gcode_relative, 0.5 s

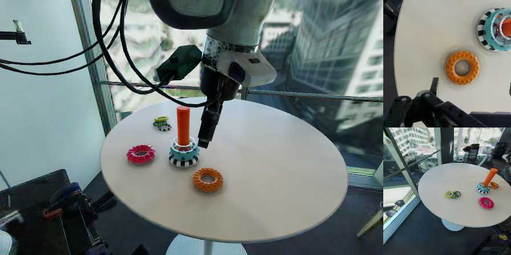R 486 -136 184, 0 25 -97, 78 61 16, 88. Camera 212 -419 417, 55 68 -48, 78 -63 1

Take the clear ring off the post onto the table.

G91 G1 X4.9 Y32.3 Z-41.2 A15.9 B10.6 C-23.1 S87.6
